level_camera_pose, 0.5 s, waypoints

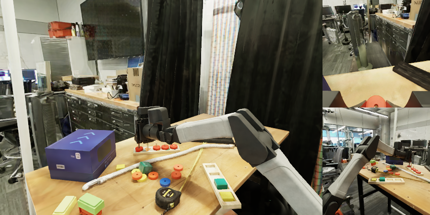R -107 319 744, -57 19 80, 82 7 57, 32. Camera 393, -1 23 97, 100 2 0
R473580436443519580582507557032

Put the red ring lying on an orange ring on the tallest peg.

R473582436442520579581503558020
